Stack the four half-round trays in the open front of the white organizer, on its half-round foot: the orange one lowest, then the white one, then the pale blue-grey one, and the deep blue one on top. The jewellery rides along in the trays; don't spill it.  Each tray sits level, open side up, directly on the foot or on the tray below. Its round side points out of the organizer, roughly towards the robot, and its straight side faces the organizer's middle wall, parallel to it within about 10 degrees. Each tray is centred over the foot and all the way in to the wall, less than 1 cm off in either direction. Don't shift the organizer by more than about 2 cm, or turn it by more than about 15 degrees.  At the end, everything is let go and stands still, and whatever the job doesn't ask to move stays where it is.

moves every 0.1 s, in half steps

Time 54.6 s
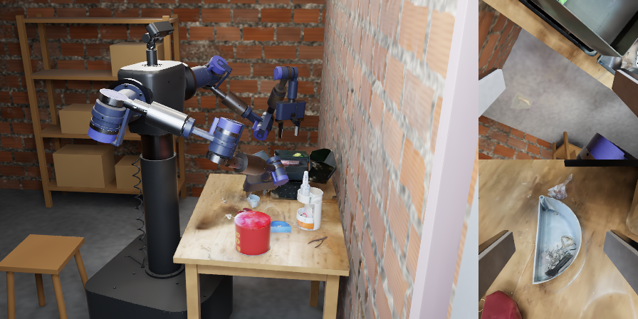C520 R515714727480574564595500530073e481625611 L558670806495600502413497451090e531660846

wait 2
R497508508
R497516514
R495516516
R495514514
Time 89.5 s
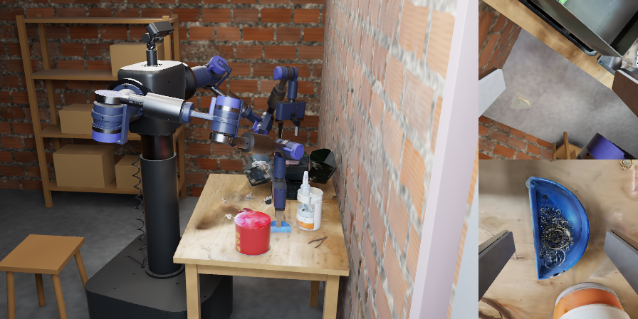C520 R536717667500600500499500600074e484606605 L558670806495600502413497451090e531660846

R498518500
R498516500
R500516498
R500514500
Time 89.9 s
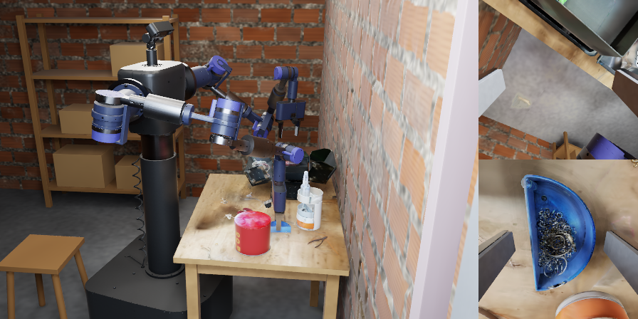C520 R536721667500600500499500600074e484608606 L558670806495600502413497451090e531660846

R500512500
R500510500
R500504500500502500470
R500500500500502500470
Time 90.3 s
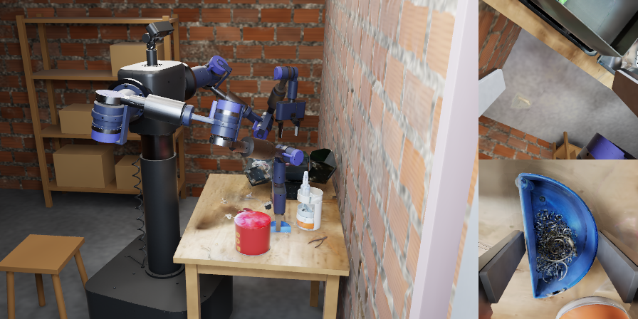C520 R536723667500600500499500600053e484609606 L558670806495600502413497451090e531660846

R500500500500500500487
R500500500500500500493
R500500500500500500493
R500500500500500500493
R500480500
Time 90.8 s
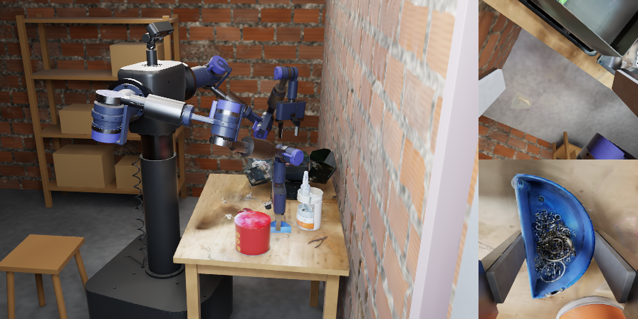C520 R536722667500600500500500600051e484609606 L558670806495600502413497451090e531660846

R500460500
R500474498
R500494500
R500500500
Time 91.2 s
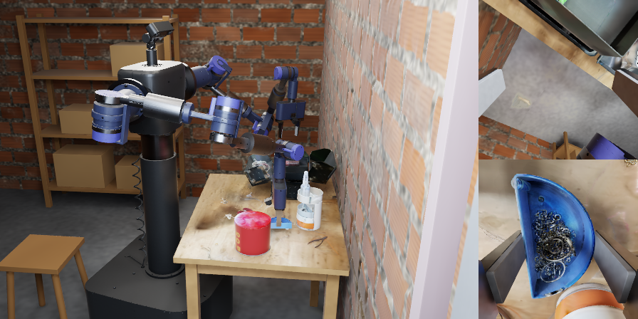C520 R537718667501600500500500600051e484606605 L558670806495600502413497451090e531660846

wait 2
R492508505500490500490e500504498
R479522512500472500490e498512500
R479524514500470500490e498514500
R489512509502486500490e500506500
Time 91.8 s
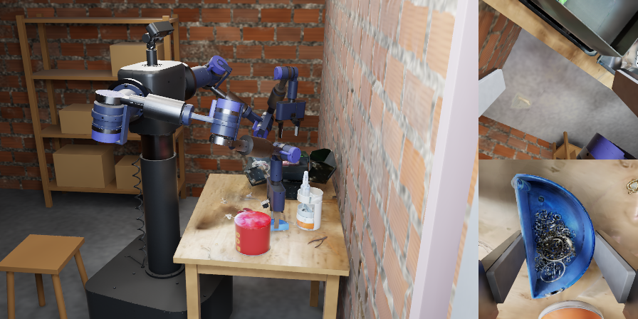C520 R533721669501600500484500599051e484608605 L558670806495600502413497451090e531660846

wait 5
R500502500
R500504498
R500504498
R500504500
R500504500
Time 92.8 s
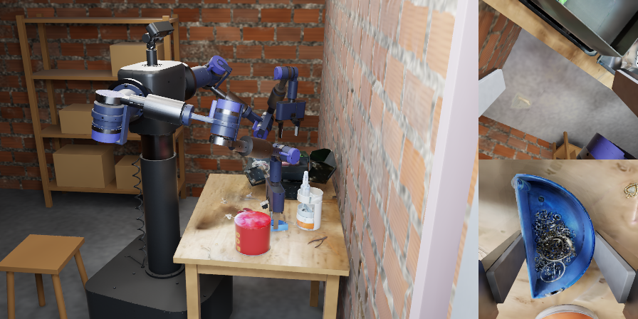C520 R533722670501600501483499599051e484609605 L558670806495600502413497451090e531660846

R500504500
R500504500
R500504500
R500500500
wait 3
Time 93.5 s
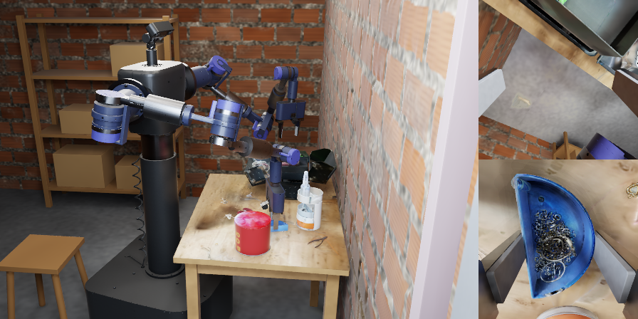C520 R533723670500600501483499599051e484609605 L558670806495600502413497451090e531660846

R500500500500500500520
R500500500500500500520
R500474500500500500508
R500450500
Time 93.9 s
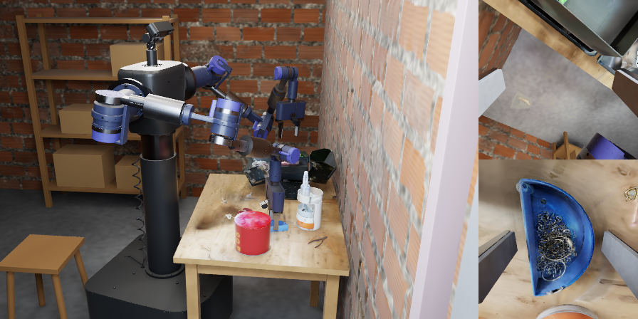C520 R532720669500600501483499598070e484607604 L558670806495600502413497451090e531660846

R502440498500500500520
R500438498500500500520
R502464500
R502492500
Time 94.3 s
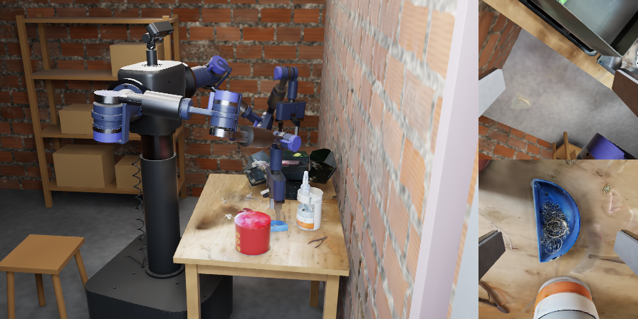C520 R533710670501600501483499598090e484601603 L558670806495600502413497451090e531660846

hold
hold
R500500500498502500500e500500502
R500500502498506500500e502502506
R500502504498512500500e501504508
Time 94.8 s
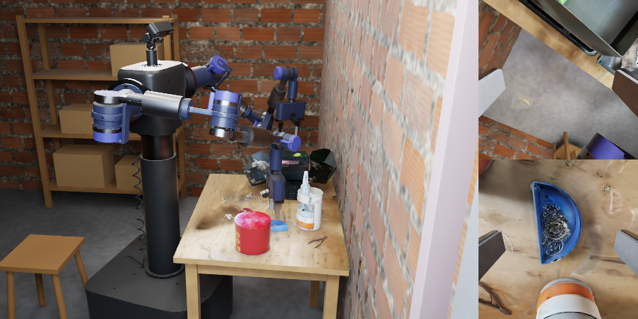C520 R533710670501600500486500599090e484601603 L558670806495600502413497451090e531660846

R500504502494518500500e501508512
R500504504492522497500e503512516
R500504506492526497500e503514518
R499504508492530497500e502516520
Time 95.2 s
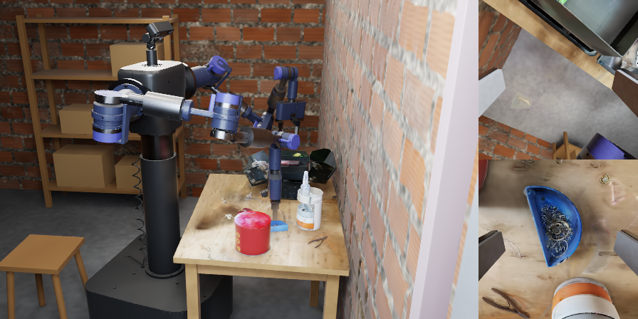C520 R533711670502600495505505600090e485604607 L558670806495600502413497451090e531660846

R501504508490534495500e502518524
R501502508491538493500e502518526
R499502510491540493500e500518526
R499502508491542491500e500520530
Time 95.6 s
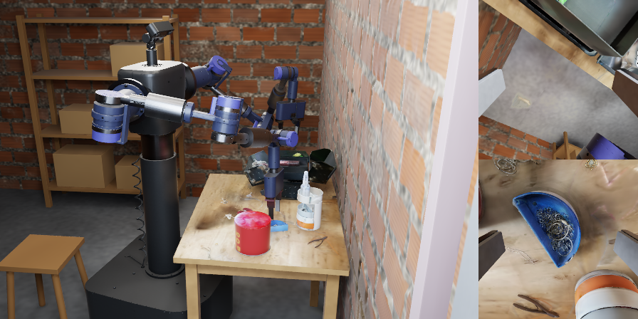C520 R533712672504599487536511593090e485608612 L558670806495600502413497451090e531660846

R499502508489544489500e500520530
R499500508489546489500e499522534
R499500510491546489500e497522532
R497498508491544487500e497520532
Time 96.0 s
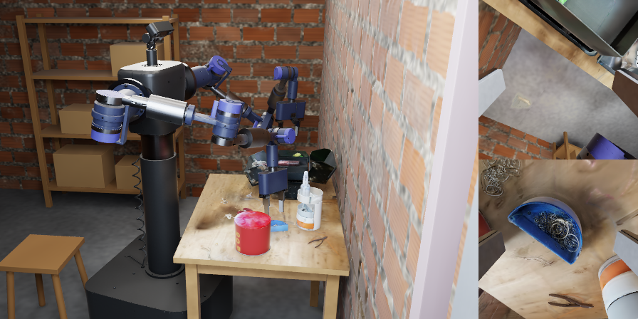C520 R533712673506597478567513573090e485612619 L558670806495600502413497451090e531660846

R497498508491544487500e498518530
R497498508493544487500e496518530
R495496508493542485500e496518528
R496496506493538485500e496516526
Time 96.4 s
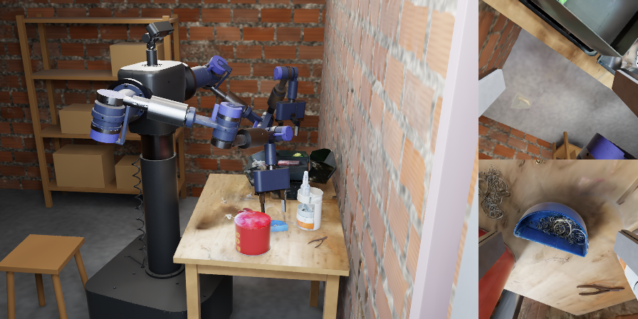C520 R533711674507595470588508546090e484616624 L558670806495600502413497451090e531660846

R496496506493534487500e496514526
R496496506493530489500e496514524
R496496506495526490500e496512520
R498498504497522492500e497508512
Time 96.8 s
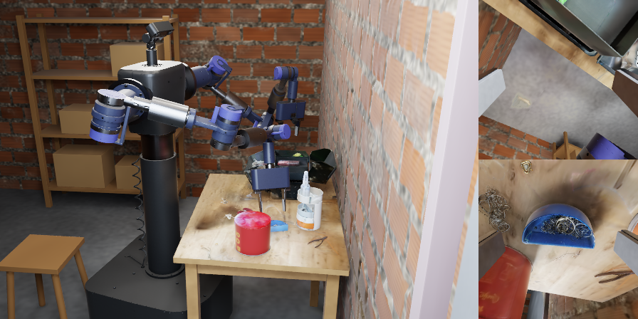C520 R532710675507593465597502525090e483618629 L558670806495600502413497451090e531660846

R498498502498514494500e497506510
R498498502498508496500e500504504
Re500502504
hold
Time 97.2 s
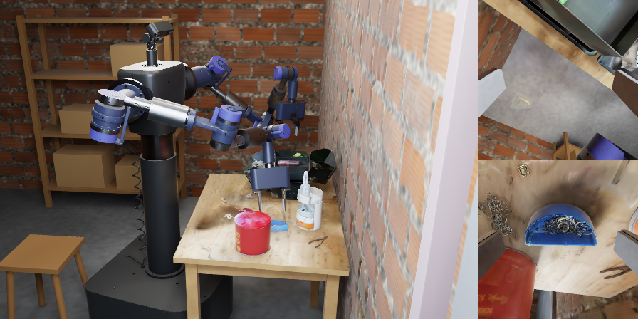C520 R532710675507593464598500520090e482620630 L558670806495600502413497451090e531660846

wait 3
R502526500e496512506
R506572496e489534517
R504580496e486540519
R500540498e493520511
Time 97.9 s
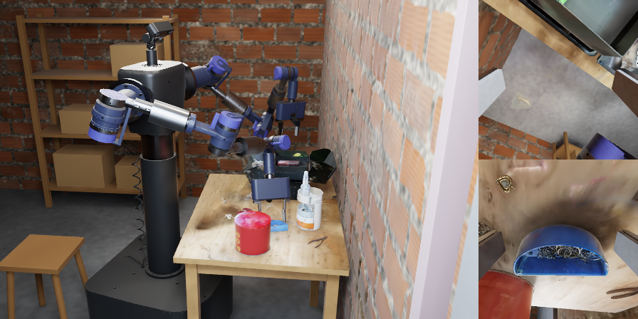C520 R532722674507593463598500519090e481625633 L558670806495600502413497451090e531660846

R498508502
hold
hold
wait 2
R502504500e500502502
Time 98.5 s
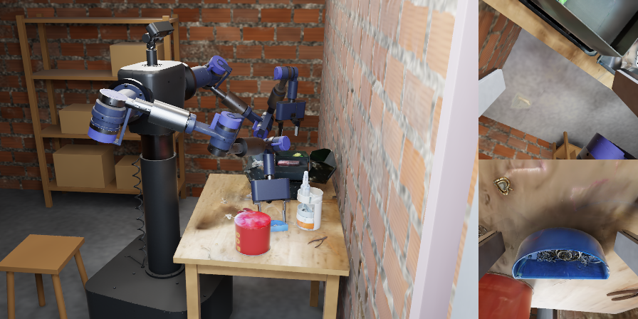C520 R532722675507593463598500519090e481625633 L558670806495600502413497451090e531660846

R502510500e498504504
R502510502e498504504
R502504502e500502502
hold
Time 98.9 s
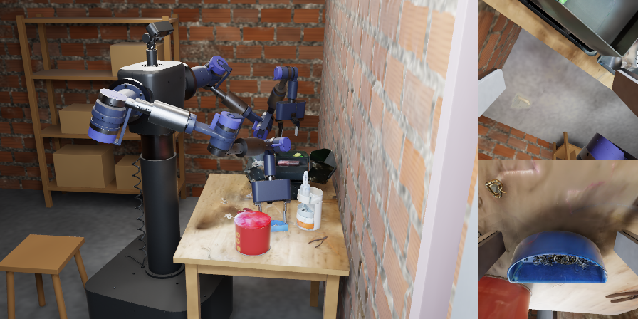C520 R533723675507593463598500519090e480626634 L558670806495600502413497451090e531660846

hold
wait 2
R501502492500496500500
R499502486
R499502484500496500500
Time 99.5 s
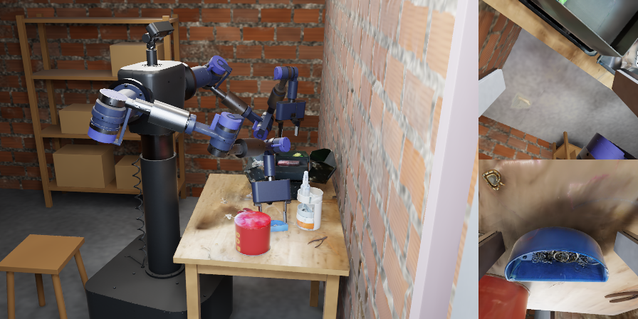C520 R533723673508593464598500521090e481626632 L558670806495600502413497451090e531660846

R501502486
R501502490500496500500
R500500494500498500495
R500500498500500500495
